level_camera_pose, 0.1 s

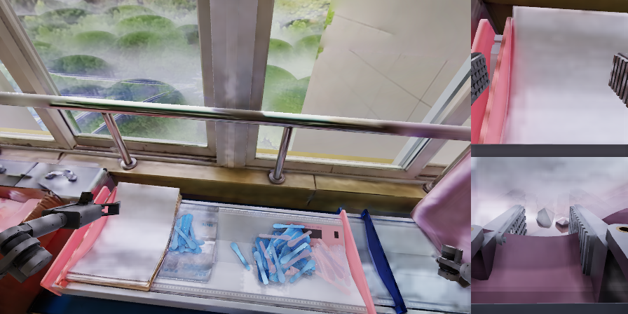R 900 880 341, 77 56 31, -38 1 93, 32. L -419 647 439, 3 69 72, 100 1 -4, 81. Base. Camera 809, 2 69 72, 100 -3 0
R725720335577556531462501593032 L395662360503569572600501496081 B500500500

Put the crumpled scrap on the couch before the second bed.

R726720336577556531462501592034 L395662360502569572600501496081
